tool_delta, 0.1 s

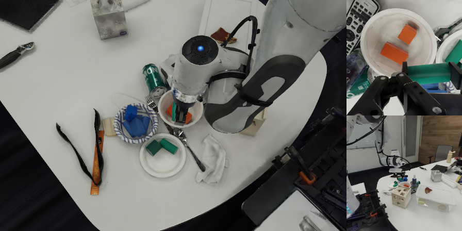R 25 782 414, -8 99 13, -16 11 -98, 60. Camera 918, 0 89 45, 100 0 0

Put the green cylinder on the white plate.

R495516484502501467461
